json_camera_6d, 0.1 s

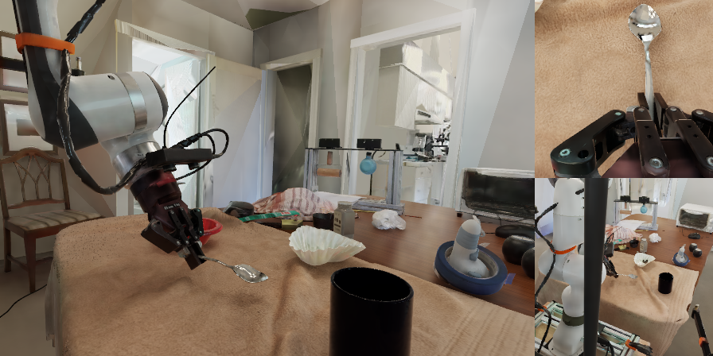R -124 142 489, 53 84 -11, -37 11 -92, 13. Camera 239, 4 -99 -9
{"arm": {"position": [-0.124, 0.142, 0.489], "rotation": [0.760, -0.532, -0.374, -0.375, 0.112, -0.920], "gripper": 0.013}}

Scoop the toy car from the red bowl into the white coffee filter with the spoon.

{"arm": {"position": [-0.125, 0.153, 0.501], "rotation": [0.739, -0.558, -0.377, -0.365, 0.138, -0.921], "gripper": 0.000}}
